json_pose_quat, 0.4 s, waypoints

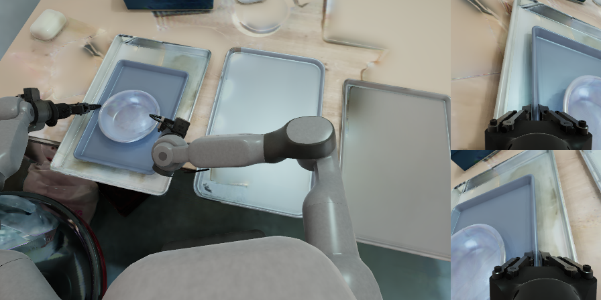R 619 83 27, 72 8 -69, -32 -85 -42, 12. L 719 351 28, 49 -52 -70, -31 -85 41, 13. Camera 101 -40 926, 39 -5 -92, -13 -99 0
{"right": {"position": [0.619, 0.083, 0.027], "rotation": [0.140, -0.890, 0.236, -0.365], "gripper": 0.012}, "left": {"position": [0.719, 0.351, 0.028], "rotation": [0.254, 0.917, -0.090, 0.294], "gripper": 0.013}}

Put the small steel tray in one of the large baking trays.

{"right": {"position": [0.614, 0.075, 0.042], "rotation": [0.141, -0.889, 0.235, -0.366], "gripper": 0.025}, "left": {"position": [0.719, 0.359, 0.043], "rotation": [0.261, 0.913, -0.089, 0.300], "gripper": 0.025}}
